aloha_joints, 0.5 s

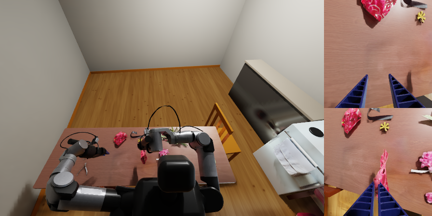R joints -114 -29 60 -98 -88 83 2, 327 142 268, 32 32 -89, 16 -95 -28, 8. L joints -22 115 -41 -89 146 55 108, 342 454 145, 31 -33 -89, 8 -93 37, 40. Camera -91 50 1168, 67 -4 -74, -4 -100 2
[-0.382, 2.005, -0.717, -1.549, 2.541, 0.955, 1.877, 0.38, -1.990, -0.510, 1.046, -1.714, -1.541, 1.455, 0.043, 0.08]

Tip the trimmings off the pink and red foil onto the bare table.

[-0.377, 1.957, -0.727, -1.424, 2.551, 1.020, 1.945, 0.39, -1.970, -0.347, 1.037, -1.592, -1.441, 1.405, 0.066, 0.00]
